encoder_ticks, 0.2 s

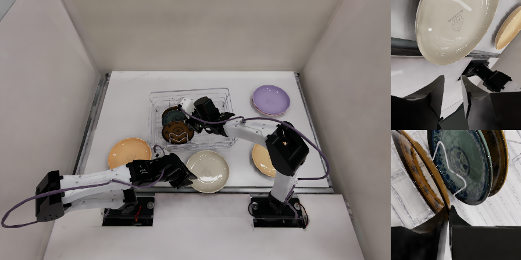R joints 46 105 72 -6 -9 -15, 330 58 114, 39 65 -65, 89 -46 8, 4. L joints -68 53 30 -28 -6 -102, 87 48 105, 32 -54 -78, 50 -60 62, 24. Camera -170 26 940, 50 1 -87, 1 -100 0
2568,3241,2867,1985,1948,1875,4,1271,2650,2385,1729,1985,883,24

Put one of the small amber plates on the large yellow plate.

2575,3230,2870,1997,1962,1876,0,1272,2643,2392,1663,1985,875,24
